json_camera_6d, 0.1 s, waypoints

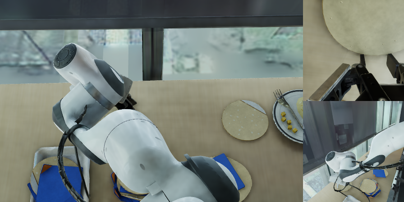R -49 23 1399, 43 37 82, -29 -81 51, 40. Camera 1211, 0 -53 -85
{"arm": {"position": [-0.049, 0.023, 1.399], "rotation": [-0.856, 0.458, 0.238, -0.289, -0.807, 0.515], "gripper": 0.040}}

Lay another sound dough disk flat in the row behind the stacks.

{"arm": {"position": [-0.079, 0.026, 1.393], "rotation": [-0.875, 0.435, 0.210, -0.281, -0.812, 0.511], "gripper": 0.040}}
